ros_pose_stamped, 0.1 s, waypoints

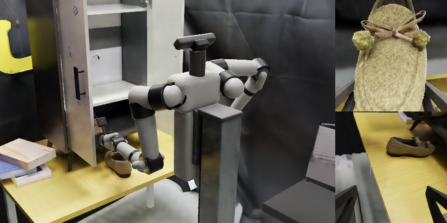R 332 -215 195, 38 84 -39, 93 -36 13, 89. L 619 107 173, 96 -18 -21, -18 -98 1, 76. Base. Camera -1000 981 968, 73 -59 -34, -63 -78 0
right_pose: {position: {x: 0.3319, y: -0.2152, z: 0.1947}, orientation: {x: -0.666, y: -0.500, z: -0.485, w: 0.268}}
right_gripper: {position: 0.0893}
left_pose: {position: {x: 0.6191, y: 0.1073, z: 0.1729}, orientation: {x: 0.776, y: -0.067, z: 0.624, w: 0.063}}
left_gripper: {position: 0.0762}
base: {forward: 0.0000, left: 0.0000, turn_left: 0.000}

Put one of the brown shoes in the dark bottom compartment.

right_pose: {position: {x: 0.3375, y: -0.2326, z: 0.1810}, orientation: {x: -0.661, y: -0.446, z: -0.534, w: 0.280}}
right_gripper: {position: 0.0900}
left_pose: {position: {x: 0.6548, y: 0.1076, z: 0.1580}, orientation: {x: 0.776, y: -0.067, z: 0.624, w: 0.063}}
left_gripper: {position: 0.0359}
